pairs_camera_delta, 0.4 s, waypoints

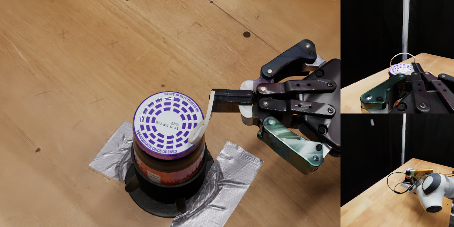R 48 -11 472, -100 -5 4, 6 -89 45, 1. Camera 572, 0 -45 -89

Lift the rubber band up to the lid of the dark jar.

position x=+0 y=-2 z=+1 rotation rx=+0.0 ry=-0.2 rz=+0.0 grip=+27
